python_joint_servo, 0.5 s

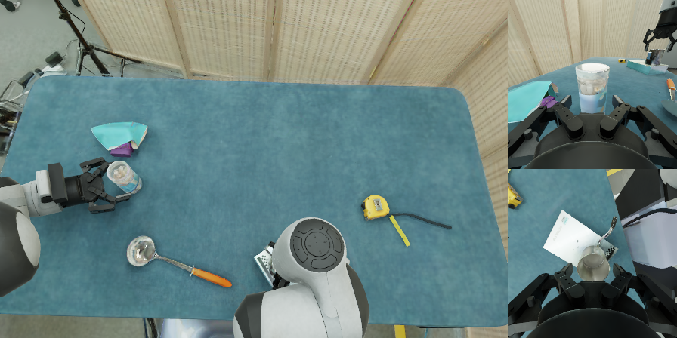R joints 5 -13 23 -162 11 149 84, 329 -90 119, 0 0 -100, -93 36 0, 85. L joints 12 46 24 -115 -85 86 115, 525 335 45, 38 -89 -26, -92 -40 0, 85. Camera 273 -3 856, 35 0 -94, 6 -100 3
right.servo_j([0.080, -0.233, 0.407, -2.825, 0.192, 2.600, 1.463])
right.gripper.move(0.085)
left.servo_j([0.203, 0.796, 0.426, -2.015, -1.492, 1.500, 2.012])
left.gripper.move(0.085)

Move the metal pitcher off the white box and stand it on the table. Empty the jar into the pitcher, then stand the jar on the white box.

right.servo_j([0.072, -0.205, 0.416, -2.832, 0.174, 2.635, 1.477])
left.servo_j([0.189, 0.791, 0.415, -2.025, -1.507, 1.519, 2.012])
